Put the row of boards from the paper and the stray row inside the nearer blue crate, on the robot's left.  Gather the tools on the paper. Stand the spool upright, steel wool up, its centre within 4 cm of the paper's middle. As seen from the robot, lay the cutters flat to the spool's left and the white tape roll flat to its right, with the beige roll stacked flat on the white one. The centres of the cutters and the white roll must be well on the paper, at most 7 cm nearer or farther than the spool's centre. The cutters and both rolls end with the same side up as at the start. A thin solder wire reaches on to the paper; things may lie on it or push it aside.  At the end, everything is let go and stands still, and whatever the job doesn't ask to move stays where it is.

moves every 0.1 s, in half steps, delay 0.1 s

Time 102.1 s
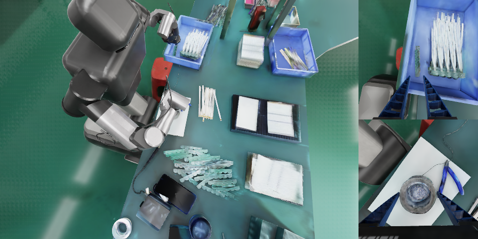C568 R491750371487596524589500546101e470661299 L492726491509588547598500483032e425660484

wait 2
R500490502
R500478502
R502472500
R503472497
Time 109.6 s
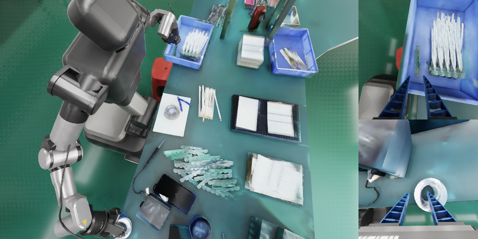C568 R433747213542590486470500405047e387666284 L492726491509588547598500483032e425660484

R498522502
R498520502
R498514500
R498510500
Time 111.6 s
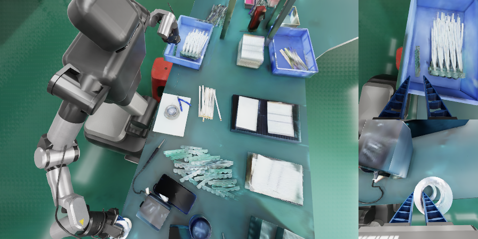C568 R433739214541590487470500405021e383663284 L492726491509588547598500483032e425660484

R502468500
R502468500
R502468498
R502468500
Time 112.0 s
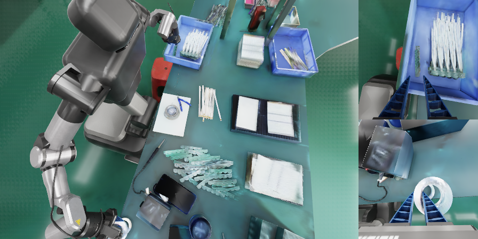C568 R433734214541590487470500405021e381661283 L492726491509588547598500483032e425660484

R500480500
R500492500e493488497
hold
hold
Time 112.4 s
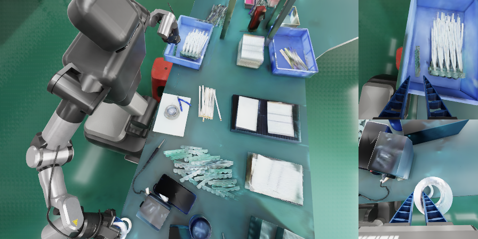C568 R433731214541590487470500405021e380659283 L492726491509588547598500483032e425660484

hold
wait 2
R522494507498490498490e503498495
R575484535496464499490e511490483
R631474578494432499490e520480469
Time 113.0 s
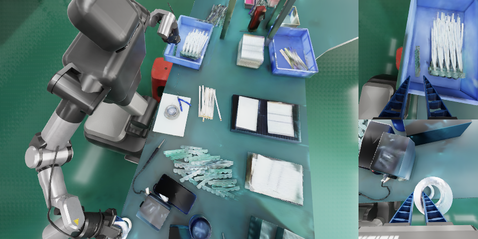C568 R439730217543590490480499402021e381657281 L492726491509588547598500483032e425660484

R664468632494406499490e530472459
R651474686496392501490e533466454
R610484724501386504490e535460455
R555492734507390505490e534458458
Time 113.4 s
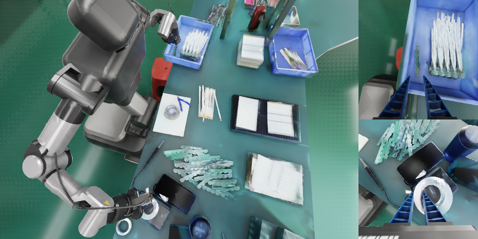C568 R469724253539590520553496415021e387651273 L492726491509588547598500483032e425660484

R505494714511404506490e532462467
R473496668512426508490e523468475
R473496602507456505490e515480484
R488498537502484502490e505492495
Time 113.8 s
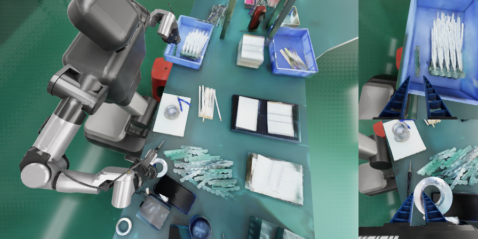C568 R467723287519588543589503454021e391645268 L492726491509588547598500483032e425660484

R497500507
hold
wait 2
R501504504e504502499
R501512516502496502490e508510500
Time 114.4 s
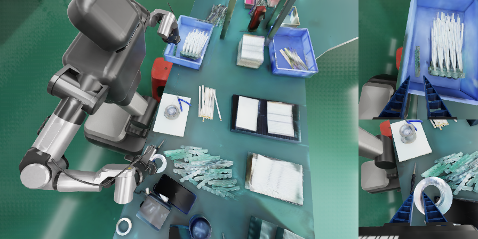C568 R467723289518588544589504455021e392645268 L492726491509588547598500483032e425660484

R505522532504490501490e516522501
R511530549504484499490e525532503
R514536565506480499490e533540503
R518540582508474498490e544546505
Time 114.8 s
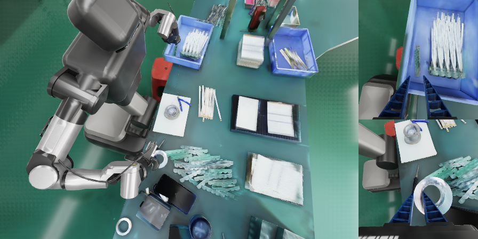C568 R468729298513587548594505465021e397650268 L492726491509588547598500483032e425660484

R518542590506468499490e555548507
R517540599504464499490e563546507
R516538603503460497490e572544509
R510536602501456496490e574540513
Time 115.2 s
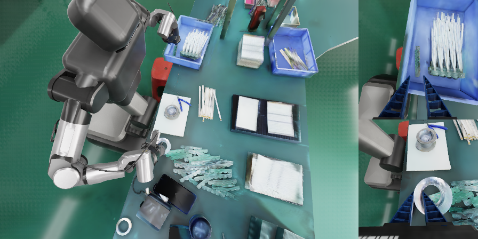C568 R471738317501585552599505489021e408659270 L492726491509588547598500483032e425660484

R505532597499454496490e577534514
R503528587497454495490e579526516
R500526574494454493490e577518516
R497522560492456493490e571512515
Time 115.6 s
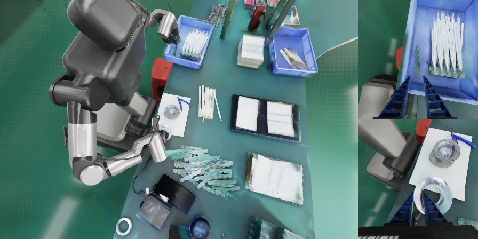C568 R471745335487587549598502522021e423665272 L492726491509588547598500483032e425660484

R496518548492462493490e563508515
R495516534492468493490e552504513
R496512521493476495490e539500510
R501506512495486497490e526500507
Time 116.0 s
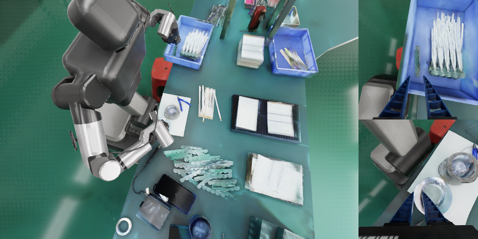C568 R469748343480589540590500544021e433667275 L492726491509588547598500483032e425660484

R503502503e511500504
hold
hold
hold
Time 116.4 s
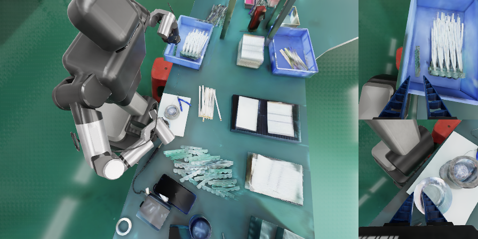C568 R469749343480590539589500546021e435667276 L492726491509588547598500483032e425660484

hold
R502508500
R500514500
R498518500
R498520502
R498518502e510494498
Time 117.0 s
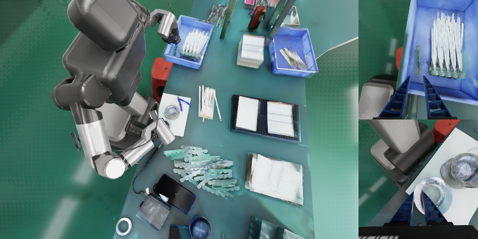C568 R470752343480590538589500546021e436667276 L492726491509588547598500483032e425660484

R498514502e511492496
R499508496
R500504498
R500502500500500500526
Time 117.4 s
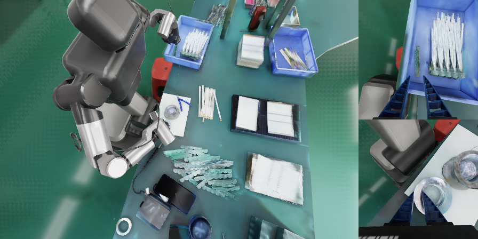C568 R469754343480590539589500546021e437667276 L492726491509588547598500483032e425660484

R500502500500500500526
R500500500500500500520
hold
hold
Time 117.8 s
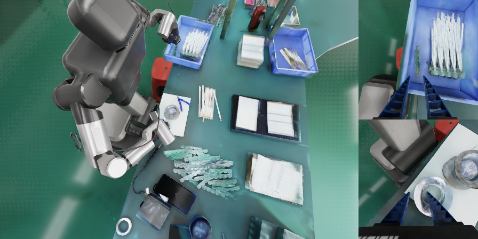C568 R469754343480590539589500546046e437667276 L492726491509588547598500483032e425660484

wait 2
R500488500
R500476500
R502472498
R502472498
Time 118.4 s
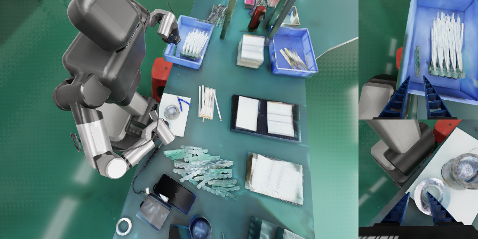C568 R469750343480590539589500546046e437665275 L492726491509588547598500483032e425660484

R502470498
R502470498e511474485
R502470498500500500540e513472485
R501472496500500500540
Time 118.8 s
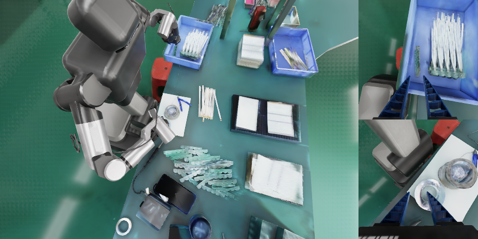C568 R469744343480590539589500546060e438662273 L492726491509588547598500483032e425660484

R502484498500500500540
R502496498500500500523
R500498498500500500510
R500500498
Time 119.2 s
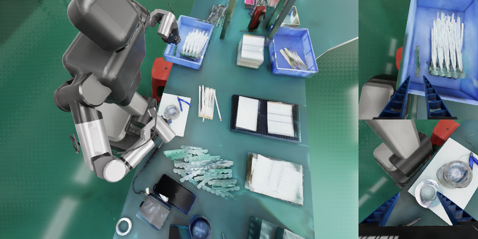C568 R469742343480590539589500546101e439660272 L492726491509588547598500483032e425660484

hold
hold
R500500498500504502500e496502499
R497500497503512503500e485502497
R494500489506524509500e468504493
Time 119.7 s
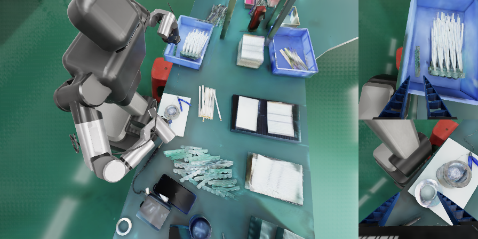C568 R469742343480589541590500543101e436660271 L492726491509588547598500483032e425660484

R492500481509536514500e453506492
R494502471510546516500e439504491
R491504459508554519500e426500489
R486504444509560523500e416494490
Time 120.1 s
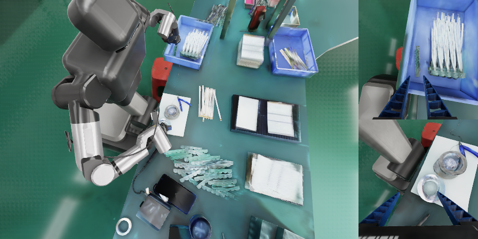C568 R468742338485584552599509514101e425660269 L492726491509588547598500483032e425660484

R480504429509566523500e408486491
R476504409505570523500e404476492
R469502394502572526500e405466496
R464498381499572525500e409456497
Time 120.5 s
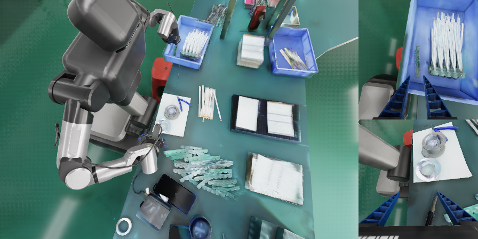C568 R465742321500580560591526466101e407656268 L492726491509588547598500483032e425660484

R458492372496568521500e414446498
R452488365494566520500e422438500
R450482365492562518500e433434502
R449476370489556517500e446432504
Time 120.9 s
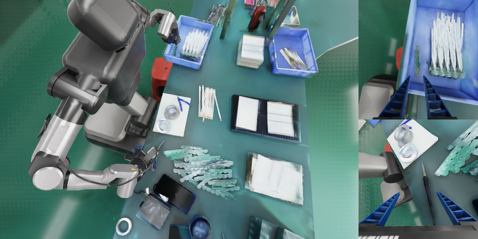C568 R457739294516583554560535428101e392645268 L492726491509588547598500483032e425660484

R453470379489550515500e458432503
R457466388488544513500e468436503
R464466401490538510500e476442503
R472468418491530506500e484450501
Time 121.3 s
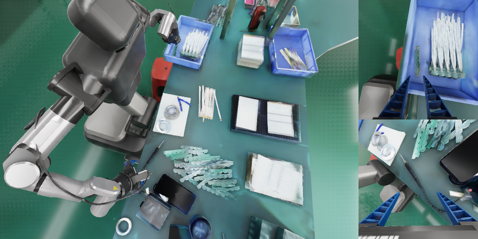C568 R449731272525588541531533411101e385633268 L492726491509588547598500483032e425660484

R480472435491524506500e490460502
R484478454495518505500e494470501
R492488473496510501500e498482500
R496496489e498492500
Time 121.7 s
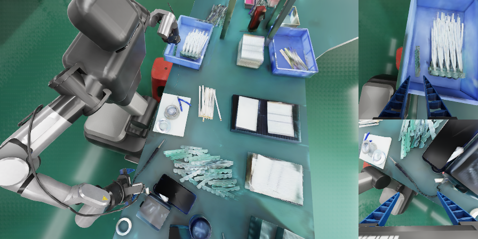C568 R446727262528590534518530406101e383626268 L492726491509588547598500483032e425660484

hold
hold
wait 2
R500506492500504502500e503502497
R502522471497520503500e507506496
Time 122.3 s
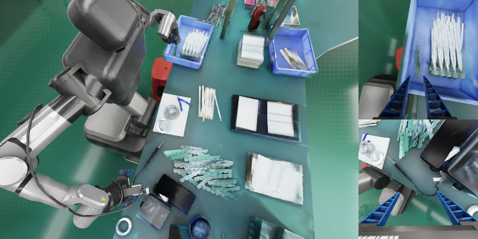C568 R446727261527590533517530406101e384626268 L492726491509588547598500483032e425660484

R502542444493540504500e509510496
R495556419489552506500e513514493
R484564397485562505500e517518492
R472564379480566504500e517518492
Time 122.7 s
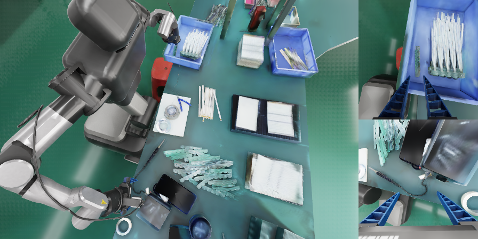C568 R446738244534593513480521404101e386628267 L492726491509588547598500483032e425660484

R456560372478568505500e519518492
R451546367476564501500e521516491
R446528375473554500500e519514492
R450514390475544499500e515510495
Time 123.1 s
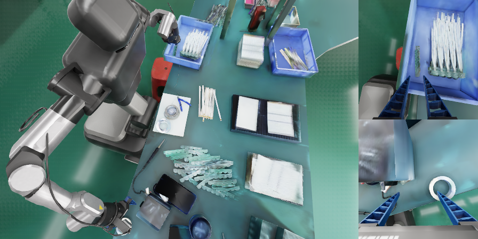C568 R435747217532593481437506423101e389631266 L492726491509588547598500483032e425660484

R461504416481530498500e511508496
R477498450487516499500e507504496
R491498479494506499500e504500499
R499500496
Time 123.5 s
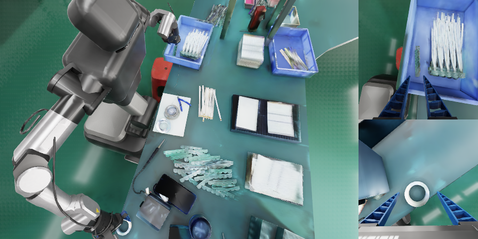C568 R430748206529590467426500433101e391632265 L492726491509588547598500483032e425660484

hold
hold
hold
R501508506
R503516514
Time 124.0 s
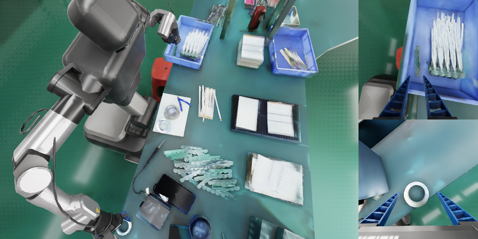C568 R430748205529590467426499433101e391632265 L492726491509588547598500483032e425660484

R503512514
R503512505
R502516500
R500520502
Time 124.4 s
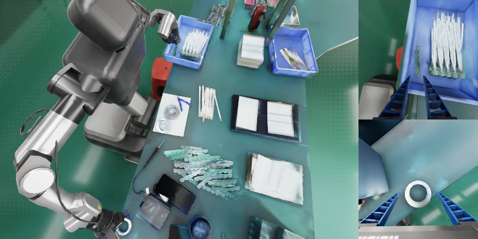C568 R430751207530590467426499433101e392634265 L492726491509588547598500483032e425660484

R500520502
R500514502
R498512502
R498514500
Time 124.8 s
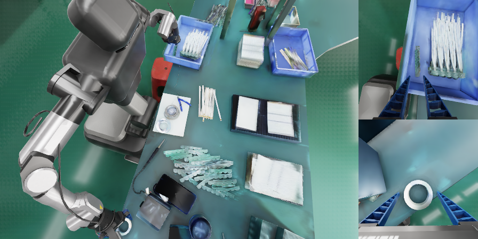C568 R430754207529590467426499432101e392637265 L492726491509588547598500483032e425660484

R498510502
R502504500
R502504500
R502504500500500500460
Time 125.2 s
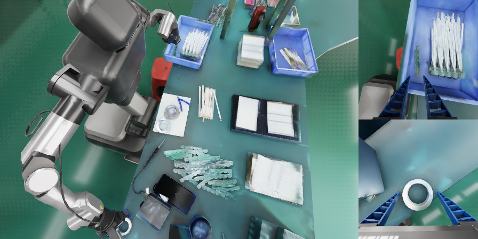C568 R430755207529590467426499433101e392639266 L492726491509588547598500483032e425660484

R500502502502500500460
R498502502502500500460
R498502500500502500460
R496502501500502500460
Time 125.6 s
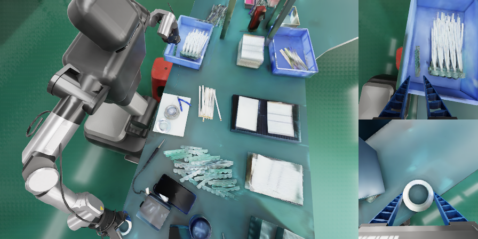C568 R431755207530590467426500433077e392640266 L492726491509588547598500483032e425660484

R497502503500498502460
R497490503
R498480502
R500472498
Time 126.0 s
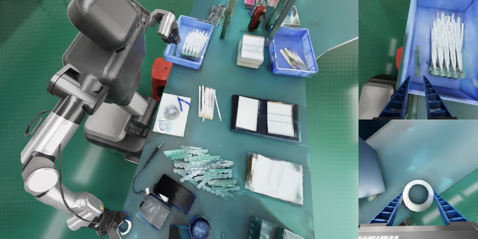C568 R430754207529590468426500433077e392637265 L492726491509588547598500483032e425660484

R500472498
R500484498
R502494500
hold
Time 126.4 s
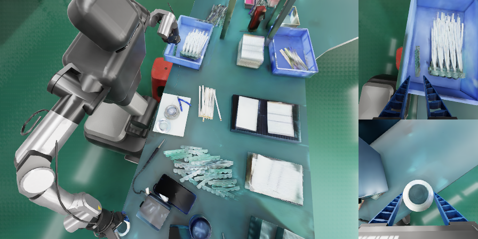C568 R430750207529590468426500433077e392633265 L492726491509588547598500483032e425660484

hold
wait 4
R500498502e496498501
R501496512498496498490e490492502
R499492525497490497490e485484505
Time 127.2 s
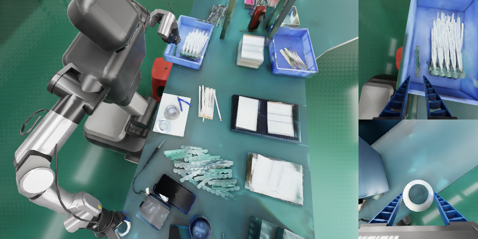C568 R431750208530589467427500432077e391632265 L492726491509588547598500483032e425660484

R498488539497486497490e479476507
R503480551495484495490e475468509
R510474565496480493490e475462509
R515470579498478490490e474458512
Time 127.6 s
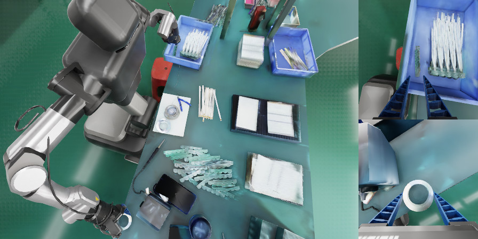C568 R433746218539587469437500423077e387626266 L492726491509588547598500483032e425660484

R523462587497476488490e482452510
R528458600499474488490e488450509
R534454607501476485490e491452508
R536452611503478485490e495454507
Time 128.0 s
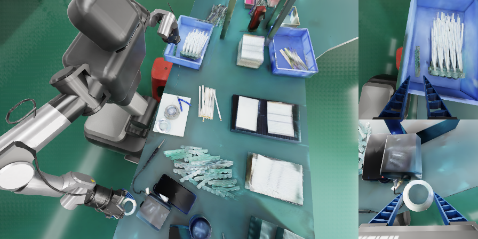C568 R441737237553581475451505413077e384617268 L492726491509588547598500483032e425660484

R536452609505480487490e499458506
R532456601507482486490e503464505
R529460588505486487490e505472503
R521468567506490490490e504480501
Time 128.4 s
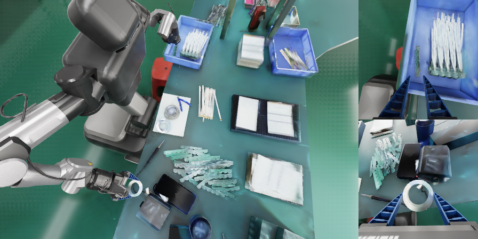C568 R449727257564575485464512407077e384610269 L492726491509588547598500483032e425660484

R511482543505494495490e504486501
R503494516e502494500
R501498506
hold
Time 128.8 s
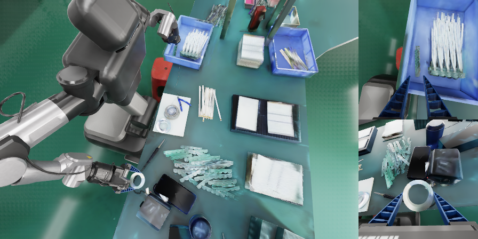C568 R450725263566574488467515407077e385608269 L492726491509588547598500483032e425660484

hold
hold
hold
hold
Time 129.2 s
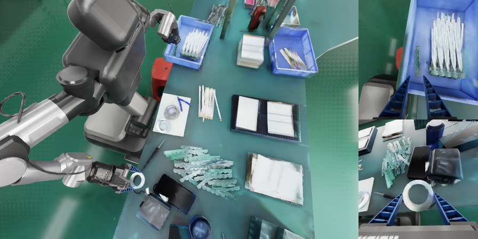C568 R450725263566574488467515407077e385608269 L492726491509588547598500483032e425660484

hold
R502500500e498500500
R503498497500500498490e496504501
R511496494497502497490e494508501
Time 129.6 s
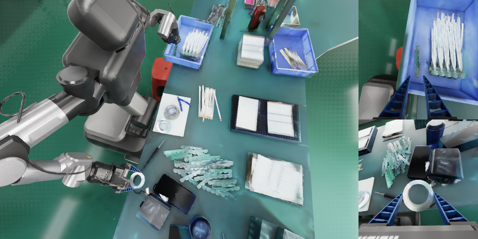C568 R451725263567574488467515407077e384609269 L492726491509588547598500483032e425660484

R514498491495504495490e492512502
R521496491494506493490e490518502
R525496493492506491490e488524503
R529498494492506490490e488528503
